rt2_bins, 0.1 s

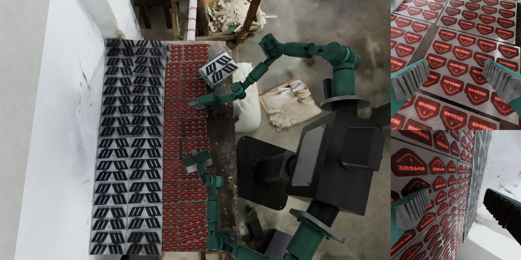R 571 -182 52, 79 33 -52, 48 20 85, 80. L 490 77 23, 41 -47 -78, -77 -64 -1, 80. Camera 408 244 1471, 8 -20 -98, -94 -34 0

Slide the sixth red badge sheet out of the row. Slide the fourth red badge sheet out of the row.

0 128 128 128 128 128 128 0 127 128 128 128 128 128 0
